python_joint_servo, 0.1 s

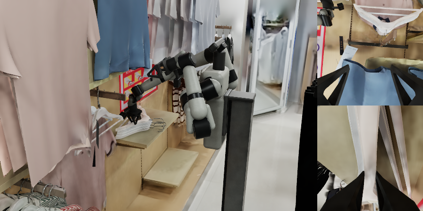R joints -65 5 -81 -43 13 49 -53, 540 -134 75, 1 -16 -99, 95 -32 6, 23. L joints 27 70 125 -142 31 -60 -88, 246 222 521, 90 -2 -43, -1 100 -8, 89. Camera -392 1670 929, 37 -87 -34, -92 -39 0
right.servo_j([-1.141, 0.083, -1.415, -0.754, 0.233, 0.850, -0.924])
right.gripper.move(0.023)
left.servo_j([0.473, 1.215, 2.190, -2.484, 0.541, -1.043, -1.544])
left.gripper.move(0.089)

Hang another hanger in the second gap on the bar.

right.servo_j([-1.154, 0.094, -1.416, -0.777, 0.244, 0.869, -0.925])
right.gripper.move(0.000)
